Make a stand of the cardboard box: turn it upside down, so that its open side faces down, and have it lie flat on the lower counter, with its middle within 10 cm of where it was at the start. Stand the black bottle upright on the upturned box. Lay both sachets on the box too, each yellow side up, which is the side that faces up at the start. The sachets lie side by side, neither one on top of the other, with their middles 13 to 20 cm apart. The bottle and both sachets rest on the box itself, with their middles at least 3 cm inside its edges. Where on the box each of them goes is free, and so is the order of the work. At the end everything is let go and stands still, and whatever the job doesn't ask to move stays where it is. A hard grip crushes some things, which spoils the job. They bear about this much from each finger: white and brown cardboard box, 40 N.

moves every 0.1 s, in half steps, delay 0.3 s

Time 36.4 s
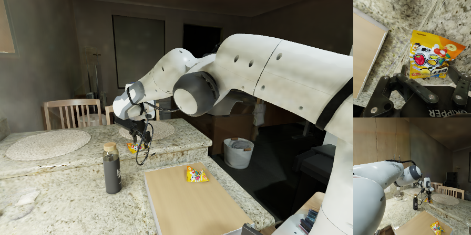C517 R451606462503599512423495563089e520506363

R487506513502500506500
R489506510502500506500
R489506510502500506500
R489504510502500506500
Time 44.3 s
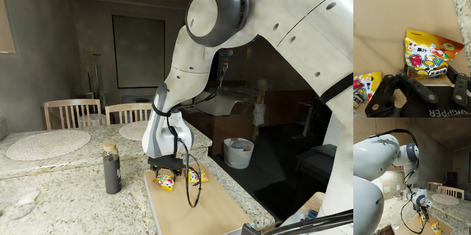C517 R488627420493599512402491516080e527472356

hold
hold
hold
hold
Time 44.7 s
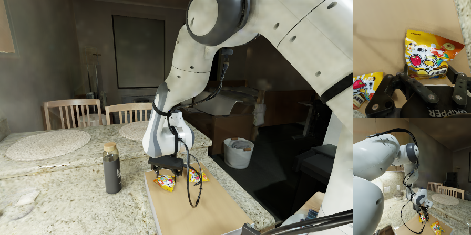C517 R489626420494599511402492516080e528472356

R498500501500500500514
R498500501500500500509
R498500501500500500509
hold
R496472501
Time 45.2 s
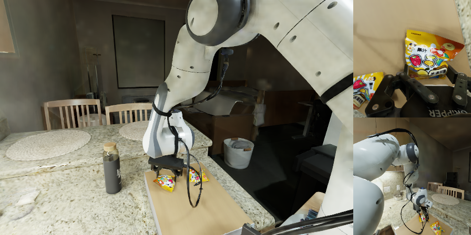C517 R489626420494599511402492516083e528472356

R492444502
R475394500497490499500
R460356492495484497500
R446332488494476496500
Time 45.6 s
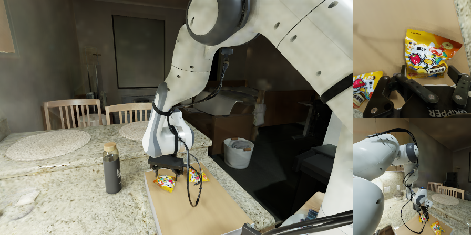C517 R489625420494599512402492516089e528470355

R442322483494472494500
R437334483494470494500
R430350487496470493500
R414376495498470492500
